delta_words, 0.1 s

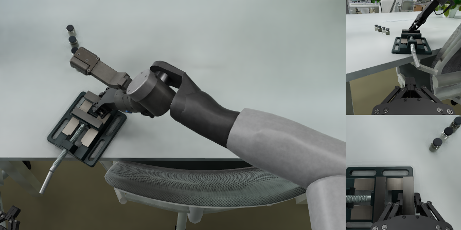R -175 821 372, -54 78 31, 50 0 87, 21. L -341 831 117, 48 6 88, 88 0 -48, 0. Camera 867, 0 93 38, 100 0 0

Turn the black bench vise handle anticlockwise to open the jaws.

R left 8 near 7 ccw 1 close 6 L right 0
